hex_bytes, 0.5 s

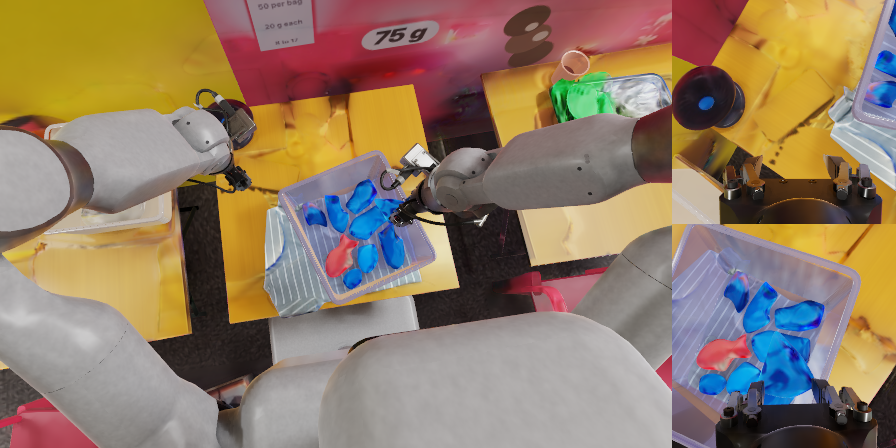R 139 902 242, -22 97 7, 67 9 73, 49. L -225 882 331, -3 98 20, 66 17 -74, 68. Camera 1129, 0 97 23, 100 0 0

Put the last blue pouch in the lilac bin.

97F595A4D85F82474F9A3800800800800800800371
